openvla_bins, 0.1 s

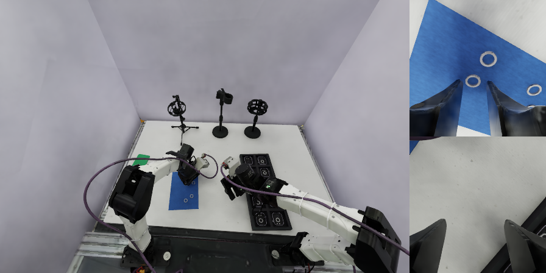R 122 227 748, -42 8 90, 77 -49 40, 63. L -87 239 874, 30 52 80, 52 62 -59, 26. Camera 832, -3 -66 -75

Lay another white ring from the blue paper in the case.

128 128 128 128 128 128 186 128 130 128 126 127 129 74
